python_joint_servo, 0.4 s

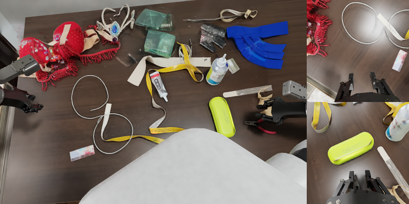R joints -61 23 54 -102 14 -7 75, 143 -429 108, 54 49 -68, 69 -73 2, 23. L joints -81 40 86 -70 -23 37 -69, 526 178 176, 7 -34 -94, -98 -21 1, 35. Camera 100 15 874, 31 -19 -93, -53 -85 0
right.servo_j([-1.063, 0.409, 0.941, -1.787, 0.244, -0.123, 1.304])
right.gripper.move(0.023)
left.servo_j([-1.414, 0.693, 1.502, -1.215, -0.410, 0.650, -1.204])
left.gripper.move(0.035)

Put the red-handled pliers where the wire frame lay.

right.servo_j([-1.177, 0.363, 0.906, -1.605, 0.276, -0.306, 1.212])
left.servo_j([-1.537, 0.655, 1.626, -1.014, -0.450, 0.475, -1.305])
left.gripper.move(0.036)
